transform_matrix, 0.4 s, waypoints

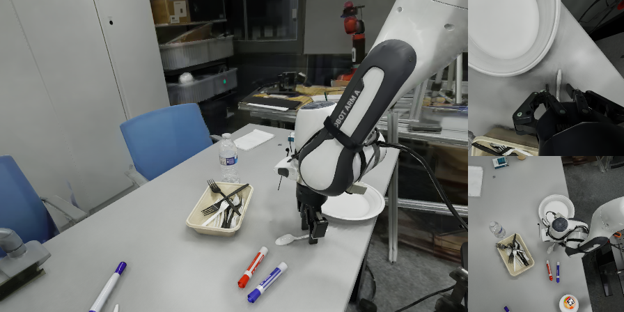R 517 -136 13, 0 -1 -100, -66 75 0, 50. Camera 353 395 514, 53 -73 -44, -83 -56 -8
matrix: -0.752 -0.659 -0.003 0.517 -0.659 0.752 -0.008 -0.136 0.008 -0.004 -1.000 0.013; gripper: 0.050

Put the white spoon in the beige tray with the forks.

matrix: -0.749 -0.662 -0.003 0.518 -0.662 0.749 -0.007 -0.136 0.007 -0.003 -1.000 0.012
